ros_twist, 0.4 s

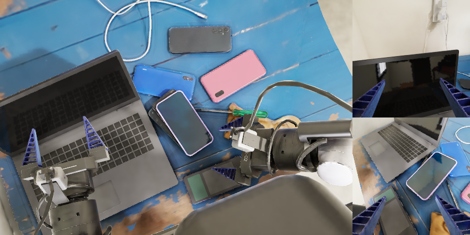R 211 -102 97, 35 71 -61, 84 -53 -14, 95. L 367 196 240, 99 -14 -7, -14 -99 0, 103. Camera 180 19 997, 15 -6 -99, -38 -93 0

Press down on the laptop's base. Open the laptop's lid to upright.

right_twist: {linear: {x: 0.004, y: -0.016, z: 0.009}, angular: {x: 0.00, y: 0.07, z: -0.02}}
right_gripper: {position: 0.100}
left_twist: {linear: {x: -0.002, y: 0.001, z: 0.001}, angular: {x: 0.01, y: 0.00, z: 0.00}}
left_gripper: {position: 0.103}
